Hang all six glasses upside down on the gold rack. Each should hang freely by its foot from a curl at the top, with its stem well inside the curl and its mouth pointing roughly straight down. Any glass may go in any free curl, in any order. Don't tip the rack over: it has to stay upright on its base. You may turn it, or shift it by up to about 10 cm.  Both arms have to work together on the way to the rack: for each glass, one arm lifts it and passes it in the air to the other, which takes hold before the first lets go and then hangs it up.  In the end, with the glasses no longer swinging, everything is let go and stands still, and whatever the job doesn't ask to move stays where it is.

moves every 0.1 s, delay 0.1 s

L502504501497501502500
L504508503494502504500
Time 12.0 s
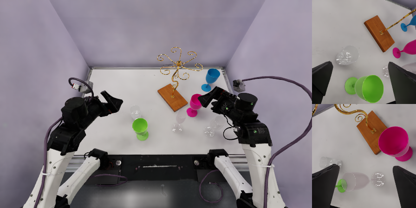C559 R558637340476540588586552500086 L447636337531535588585449490086

L509519507487506510500
L515526510481509515500
L519531512476514521500
L521535513473516525500
L519539511471518528500
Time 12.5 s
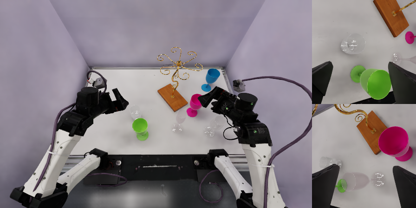C559 R558637340476540588586552500086 L453647341532560574591459493086

L517541509471520529500
L515541507472521529500
L513536504475522527500
L510528502480521523500
L506523499483519520500
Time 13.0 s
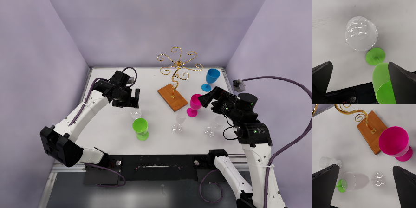C559 R558637340476540588586552500086 L462668348519592535597487481086

L501513496489515515500
L499504496493511511500
L497496496497508507500
L497492498499505504500
L498491499500504503500
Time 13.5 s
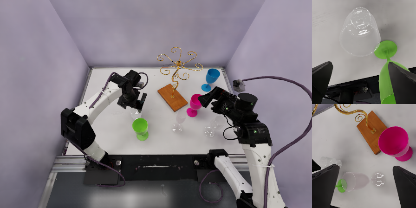C559 R558637340476540588586552500086 L464675348509598519595497469086

L499492499501503502500
L499492499501502502500
L499493499501502502500
L500493499
L500495500
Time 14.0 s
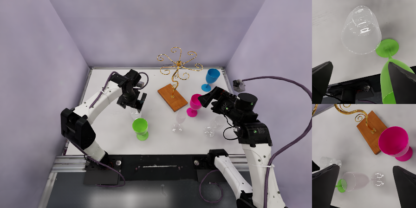C559 R558637340476540588586552500086 L463674348508598520594499467086

L499498499
hold
hold
hold
hold
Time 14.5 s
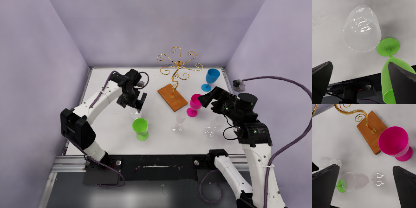C559 R558637340476540588586552500086 L463673347507598520594500466086

L500511505499499500500
L499522511499498500500
L499522510
L499519508
L498512505
L498507504
L497507503
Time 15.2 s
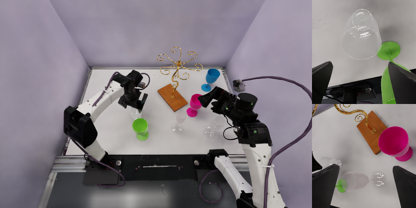C559 R558637340476540588586552500086 L464677349507598519594500466086

L497507502
L502511500500501500500
L509514499500504499500
L512522500500505499500
L514528502500505499500
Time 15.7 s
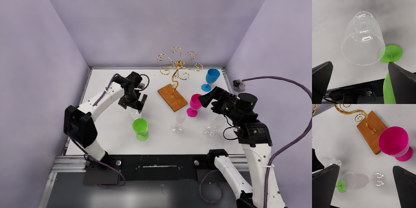C559 R558637340476540588586552500086 L463680350506598519594500467086

L512531505500503499500
L509530507
L507523508501501498500
L505517508
L504509506502499498500
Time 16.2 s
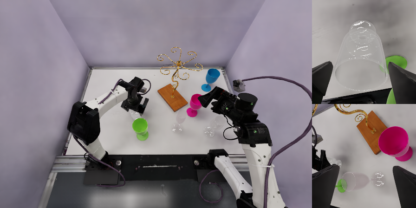C559 R558637340476540588586552500086 L464692351506598518594501465086

L503504504
L502501502
hold
L501500500500498499466
L501500499499498500466
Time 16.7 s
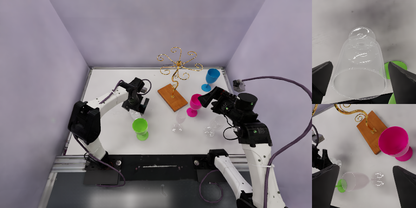C559 R558637340476540588586552500086 L465693353507598520594500465081

L501500499499498500475
L500500499499499500486
L500501499499499500486
L500500499499499500486
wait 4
L500492499500499500490
L500483499501499499490
L504468500506498495490
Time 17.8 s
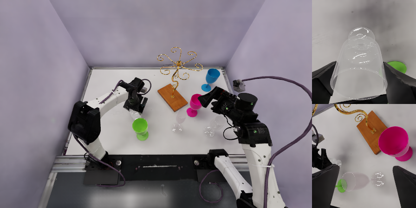C559 R558637340476540588586552500086 L465693352507598520594500466067

L508453502512498491490
L515437504524500482490
L521423504534501475490
R494498499501499502500 L526419499541506470490
R488496499502498505500 L530422498543509469490
